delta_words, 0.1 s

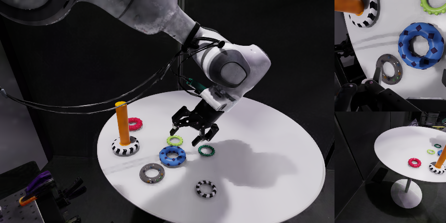R 44 390 518, -58 81 2, 81 58 11, 88. Camera 491, 0 48 88, 100 1 0

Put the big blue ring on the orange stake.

R right 17 down 11 away 4 tipnear 2 cw 8 tipleft 3
